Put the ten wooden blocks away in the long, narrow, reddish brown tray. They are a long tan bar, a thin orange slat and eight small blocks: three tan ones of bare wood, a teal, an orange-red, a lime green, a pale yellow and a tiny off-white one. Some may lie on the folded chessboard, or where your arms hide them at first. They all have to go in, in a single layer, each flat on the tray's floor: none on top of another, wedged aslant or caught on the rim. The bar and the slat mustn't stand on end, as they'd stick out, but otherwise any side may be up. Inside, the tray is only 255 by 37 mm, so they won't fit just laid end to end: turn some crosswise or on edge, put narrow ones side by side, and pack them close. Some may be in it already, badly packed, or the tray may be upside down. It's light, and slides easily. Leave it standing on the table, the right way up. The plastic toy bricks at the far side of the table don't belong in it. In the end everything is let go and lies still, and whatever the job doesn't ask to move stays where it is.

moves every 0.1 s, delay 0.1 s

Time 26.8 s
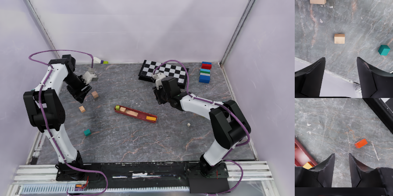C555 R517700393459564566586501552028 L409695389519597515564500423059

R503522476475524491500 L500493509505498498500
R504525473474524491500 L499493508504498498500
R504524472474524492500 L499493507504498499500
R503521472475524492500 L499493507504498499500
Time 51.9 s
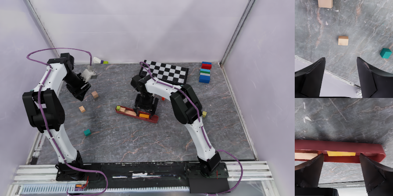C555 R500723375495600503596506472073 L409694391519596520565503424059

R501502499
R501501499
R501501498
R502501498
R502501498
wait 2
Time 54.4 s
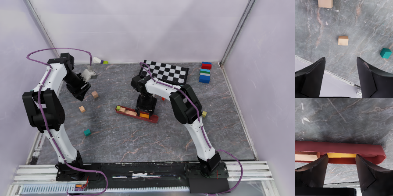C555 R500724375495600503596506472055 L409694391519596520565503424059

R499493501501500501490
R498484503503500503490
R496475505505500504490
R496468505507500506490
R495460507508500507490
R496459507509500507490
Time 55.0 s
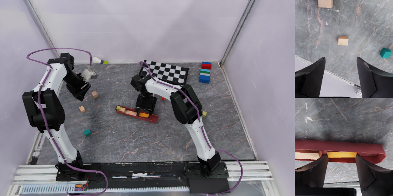C555 R499722375494600504596507472055 L409694391519596520565503424059

R498464505508500506490
R505469506511502503490
R511471508514503501490
R522474511520505497490
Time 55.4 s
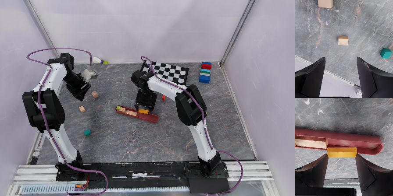C555 R500713377490599512595513472055 L409694391519596520565503424059

R528478514525506495490
R532483518528508493490
R532486522530509493490
R531488525531509492490
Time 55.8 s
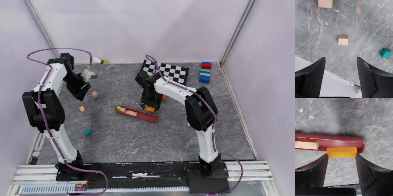C555 R510708378499595531595511470055 L409694391519596520565503424059

R531489525532510492490
R530489526532510491490
R530489525533510491490
R530489526533510491490
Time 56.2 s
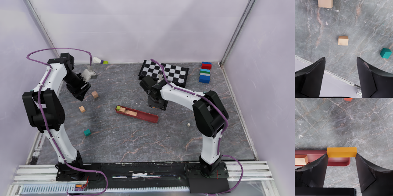C555 R519708381510586550594508467055 L409694391519596520565503424059

R532489525533510491490
R532489526533510490490
R532488526533510489490
R533488525533510488490
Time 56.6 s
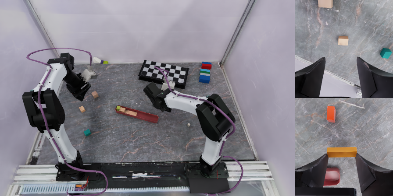C555 R530709386525568569592506461055 L409694391519596520565503424059

R534488524533510488490
R535488523533510488490
R535487524534510488490
R525485520527508492490
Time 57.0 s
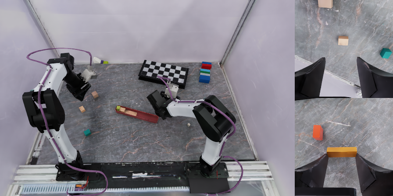C555 R538711389536549580590503457055 L409694391519596520565503424059

R524488518525509492490
R523492516522509492490
R525498511520509492490
R522499507515507493490
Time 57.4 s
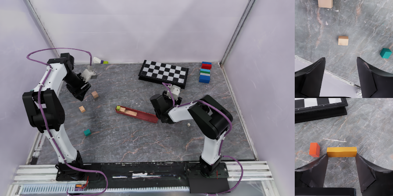C555 R543710393543529586589505454055 L409694391519596520565503424059

R518495506514506496490
R514493505513505498490
R514497503511505498490
R515501500509505497490
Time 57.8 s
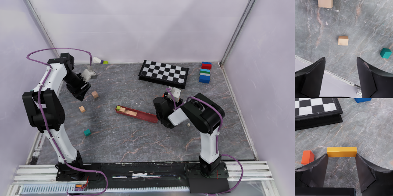C555 R546711395547517587587505451055 L409694391519596520565503424059

R515501500508505498490
R513501498507504499490
R511502498506503500490
R509501497504503500490
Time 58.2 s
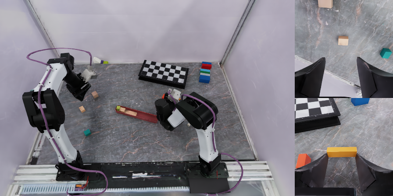C555 R548713396549512586586505450055 L409694391519596520565503424059

R509501496503502500490
R509500495
R509500495
R509501495
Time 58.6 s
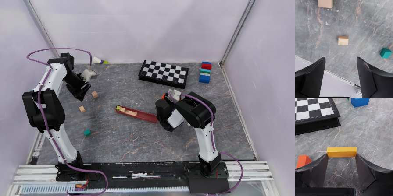C555 R548713396550511586586506450055 L409694391519596520565503424059

R509502495
R507502496
R504501498
hold
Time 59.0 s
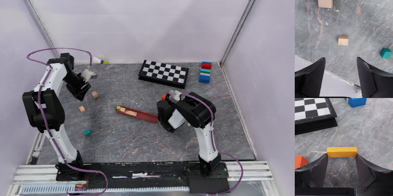C555 R550713395551510586586506449055 L409694391519596520565503424059

hold
hold
hold
hold
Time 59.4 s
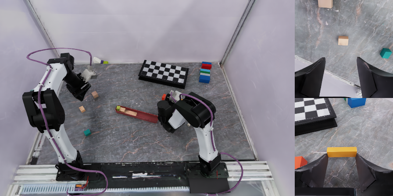C555 R550713395551509586585507448055 L409694391519596520565503424059

R500503499
R500505499
R500508500
R500509500
R500506500
R499505501
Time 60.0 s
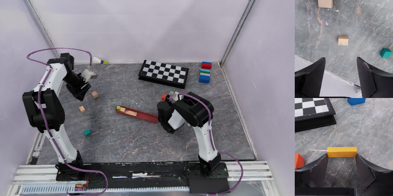C555 R550715395551510585585506448055 L409694391519596520565503424059

R499505501
R499505501
R499506501
R498505502
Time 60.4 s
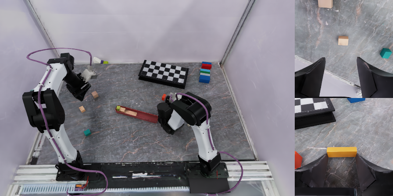C555 R551718395551510585585505448055 L409694391519596520565503424059

R498503502
R498503502
R498502503
R498501503
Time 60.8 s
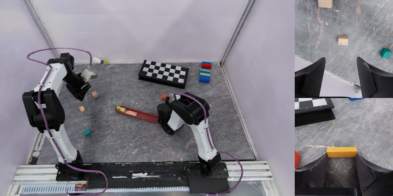C555 R551719394551510585585505448055 L409694391519596520565503424059

R498501503
R497499503
R497499503
R497498503
